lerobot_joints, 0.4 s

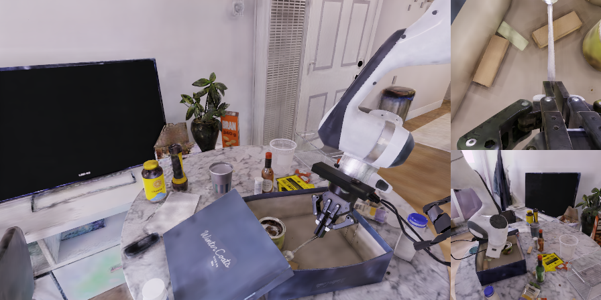R joints -10 21 16 -144 78 158 30, 430 100 93, 12 48 -87, 98 -20 3, 9. Camera 265 607 583, 65 -62 -44, -70 -72 -2
{"j1.pos": -9.5, "j2.pos": 20.5, "j3.pos": 16.5, "j4.pos": -144.3, "j5.pos": 78.2, "j6.pos": 158.3, "j7.pos": 30.4, "grip.pos": 10}

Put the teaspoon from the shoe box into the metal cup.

{"j1.pos": -9.3, "j2.pos": 18.9, "j3.pos": 16.3, "j4.pos": -145.7, "j5.pos": 75.6, "j6.pos": 156.7, "j7.pos": 33.4, "grip.pos": 0}
